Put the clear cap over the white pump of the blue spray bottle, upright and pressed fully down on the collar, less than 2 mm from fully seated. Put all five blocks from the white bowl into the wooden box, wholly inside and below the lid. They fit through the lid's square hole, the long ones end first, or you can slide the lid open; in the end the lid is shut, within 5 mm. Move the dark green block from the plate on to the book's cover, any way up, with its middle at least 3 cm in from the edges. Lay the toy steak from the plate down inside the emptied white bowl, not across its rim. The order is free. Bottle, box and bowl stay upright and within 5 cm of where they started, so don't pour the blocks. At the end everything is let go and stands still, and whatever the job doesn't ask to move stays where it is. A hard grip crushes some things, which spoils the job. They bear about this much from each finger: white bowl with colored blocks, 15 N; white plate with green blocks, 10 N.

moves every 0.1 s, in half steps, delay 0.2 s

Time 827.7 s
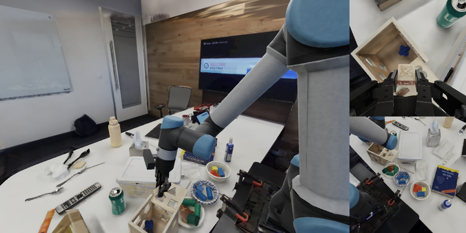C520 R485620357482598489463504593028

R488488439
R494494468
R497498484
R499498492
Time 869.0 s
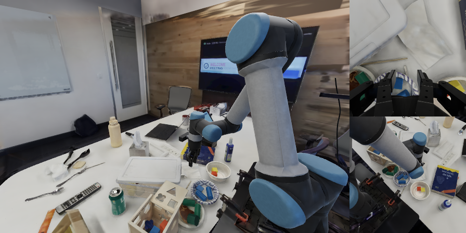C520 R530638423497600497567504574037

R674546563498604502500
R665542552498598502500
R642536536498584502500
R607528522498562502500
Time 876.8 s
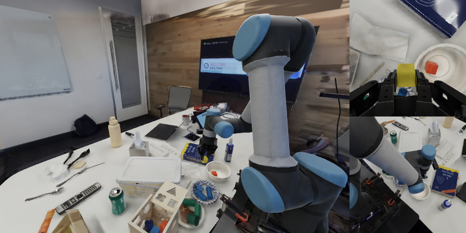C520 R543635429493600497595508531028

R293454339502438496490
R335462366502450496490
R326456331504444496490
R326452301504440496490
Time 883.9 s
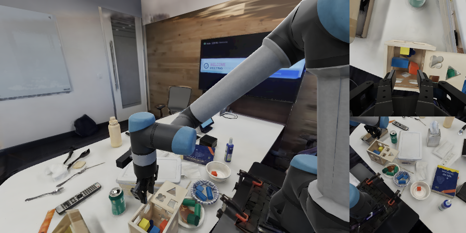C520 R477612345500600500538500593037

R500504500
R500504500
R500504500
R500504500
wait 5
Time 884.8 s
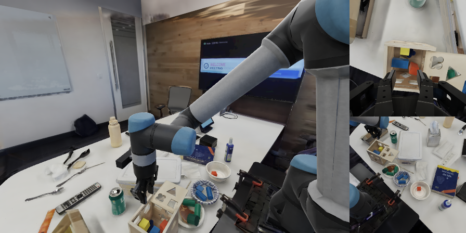C520 R476612345500600500538500593037

hold
R502502506
R506506523500498500500
R512514549500496500500
R522524580500492500500
R534534613500490500500
R550544642498488500500
R566552667498486498500
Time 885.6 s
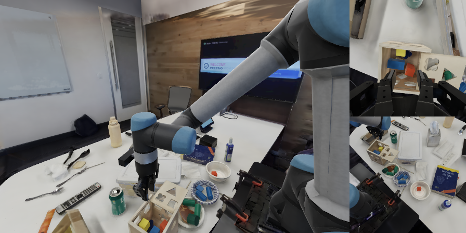C520 R477613350500600500536500593037

R585560687498482498500
R606564700498480498500
R627568708498478498500
R649570709498478500500
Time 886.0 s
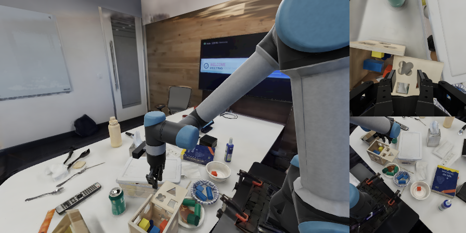C520 R484619369500600500530500595037

R621554657498484500500
R635556652498484500500
R650556645498482500500
R672560647498480500500
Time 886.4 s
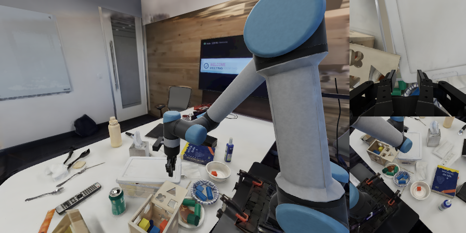C520 R499627393500600499522501598037

R692562644498478500500
R703560633498478500500
R706558615498478500500
R702554597498478500500
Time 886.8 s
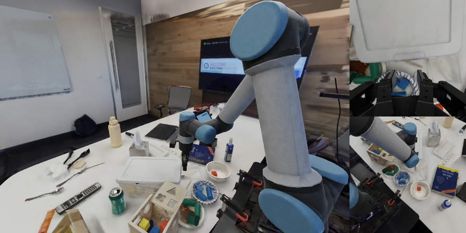C520 R518633411500600499514501599037

R693548576498480500500
R678542559498482502500
R659536544498484502500
R636530530498486502500
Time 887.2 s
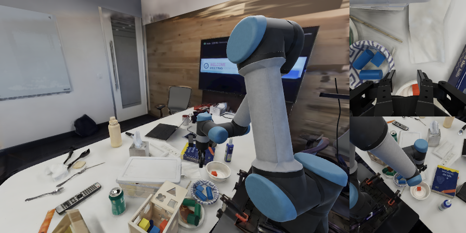C520 R542640424500600498505502600037

R609524520498488500500
R578518510498492500500
R550512504
R530508500
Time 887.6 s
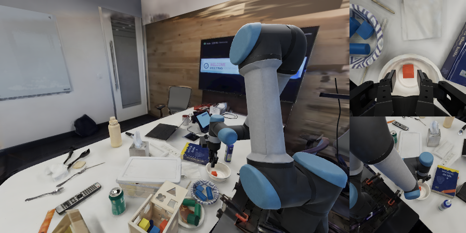C520 R559644429500600497499503600037

R516504499
R508502499
R504502496
R504502496
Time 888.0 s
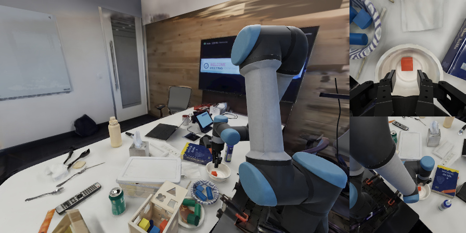C520 R563645429500600497497503600037

R502502496
hold
hold
hold
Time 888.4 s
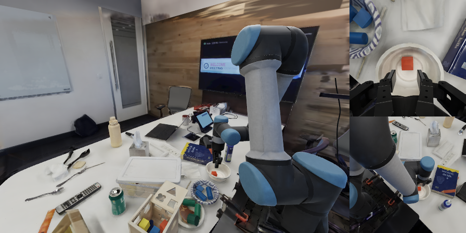C520 R563645429500600497497503600037

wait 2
R500512502
R500524502502498500500
R500534500504496500500
R500542500504496500500
R500546500504494500500
R500548500504494500500
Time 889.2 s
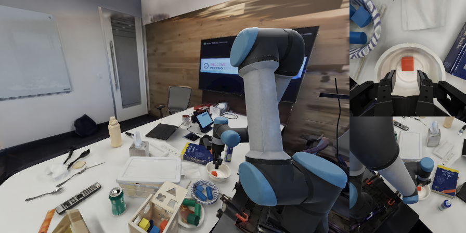C520 R564647429500600497497503600037

R500548500504496500500
R500548500
R500548500
R500548500
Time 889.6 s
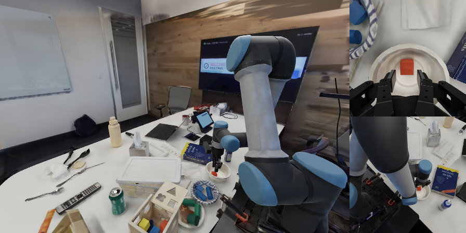C520 R564653429500600499495501600037

R500548500
R500548502
R500544504
R500538504
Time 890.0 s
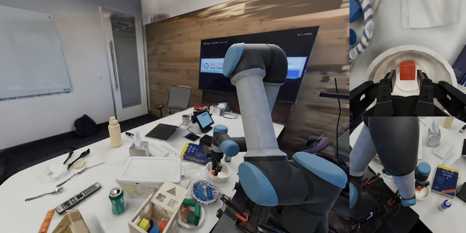C520 R564659429500600499494501600037

R500530504
R500520504
R500512504
R500506504
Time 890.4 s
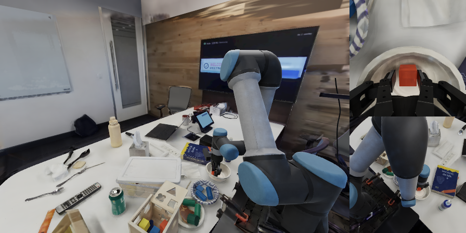C520 R564664428500600499494501600037

R500502506
R500500504502498500463
R500500504502500500463
R500498502500500500463
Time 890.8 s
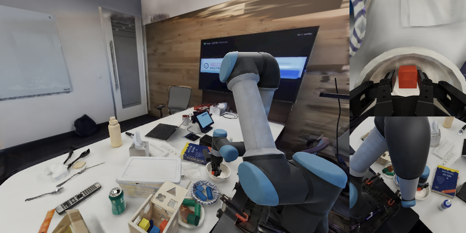C520 R564665429500600500494501600037

hold
R500486500500500500473
R500474500500500500473
R500464500500500500473
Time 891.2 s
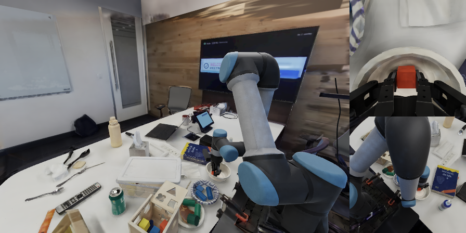C520 R564665429500600500494500600027

R500456498
R500450498
R500448496
R500448496
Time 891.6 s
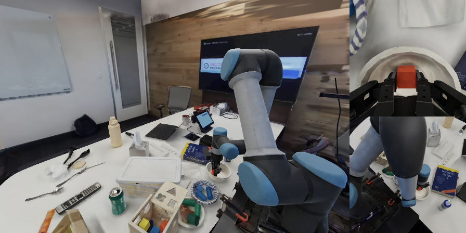C520 R564662429500600500494500600027

R500458496
R500458496
R500456496
R500454496
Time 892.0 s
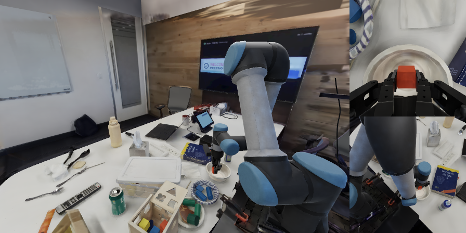C520 R564656430500600500494500600027

R500450496
R500454496
R500452496
R500452496
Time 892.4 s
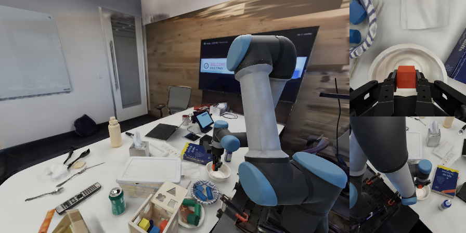C520 R564651430500600500494500600027

R500450496
R500448496
R500452494
R500464494
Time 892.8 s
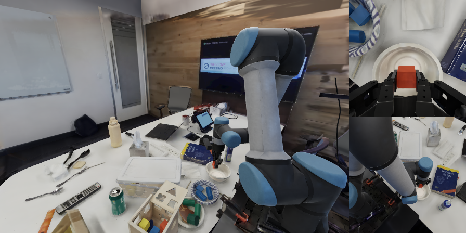C520 R564645430500600500494500600027

R500476496
R500486496
R500492496
R500496496
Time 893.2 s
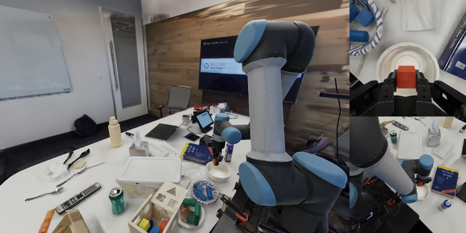C520 R564641430500600500494500600027

R500496496
R500498496
hold
hold
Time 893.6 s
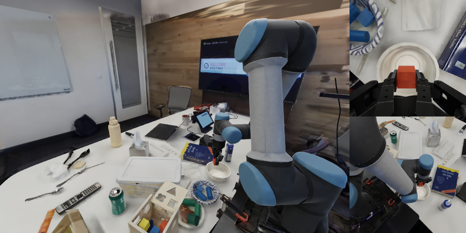C520 R564640429500600500494500600027

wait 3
R492500499
R470496494500498500490
R435490483500496500490
R392484466500492500490
R349476447500490500490
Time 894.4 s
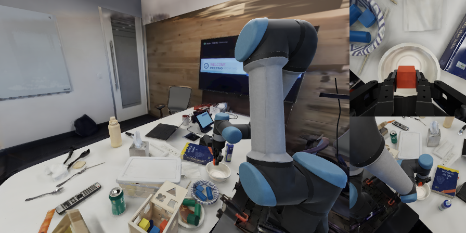C520 R563640429500600500494500600027

R311468422500488500490
R281462392502486500490
R324468407502488500490
R312464380502488500490
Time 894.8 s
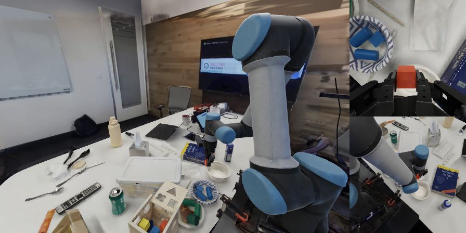C520 R547638423500600499490501600027

R304458350502486500490
R345466374500488500490
R333460340500486500490
R333454307500486502490
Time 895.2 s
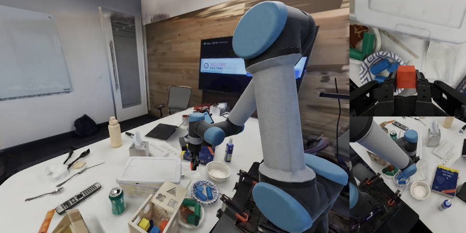C520 R524634409500600500485500599027

R367462340500488502490
R365458310500488502490
R375454288500488502490
R380450267500486500490
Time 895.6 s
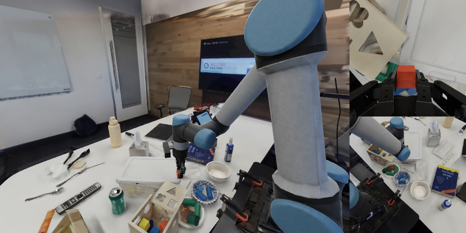C520 R505629389500600500480501598027

R411460311502490500490
R425460312502490500490
R442464325502490502490
R453466340500490502490
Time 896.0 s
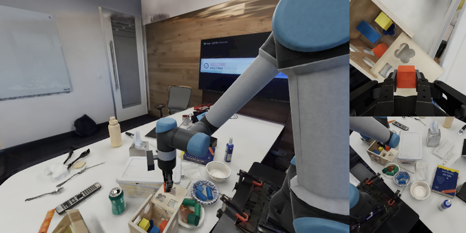C520 R492624364501600500475501597027

R465472371500492502490
R476480412
R486488447
R490492471
